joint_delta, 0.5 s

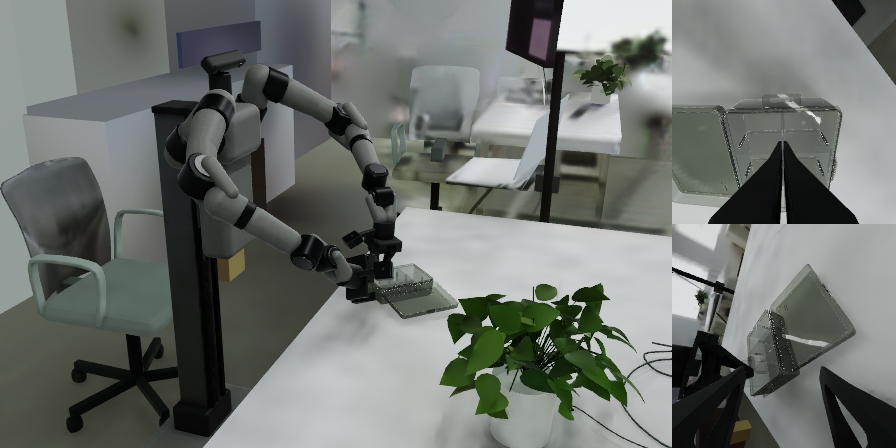R joints -45 58 -66 -87 105 20 -28, 483 -155 108, 46 78 -42, 22 -56 -80, 65. L joints -61 22 -76 -85 -19 8 -70, 443 -14 80, -4 -4 -100, -67 74 0, 1. Camera 904 -1660 829, -32 88 -34, 94 34 0

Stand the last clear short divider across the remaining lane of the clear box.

R500500500500500500500501 L508495497507495503506499
